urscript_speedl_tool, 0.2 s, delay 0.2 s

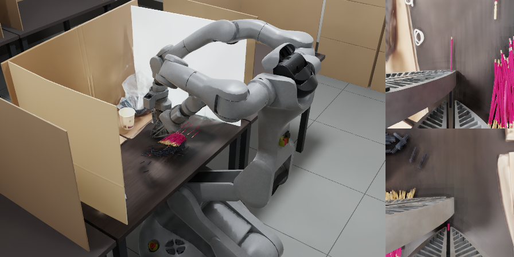R -158 1212 1760, -6 99 -9, -81 0 59, 0. L -176 1207 1722, -59 73 34, 56 68 -48, 7. Camera 1230, 0 56 83, 100 0 0

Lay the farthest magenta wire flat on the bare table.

speedl(in_tool([0.002, 0.020, -0.009, -0.11, -0.07, -0.01]), a=5) # right
rq_move(255) # right
speedl(in_tool([-0.052, 0.001, -0.064, -0.13, 0.02, 0.07]), a=5) # left
rq_move(243) # left
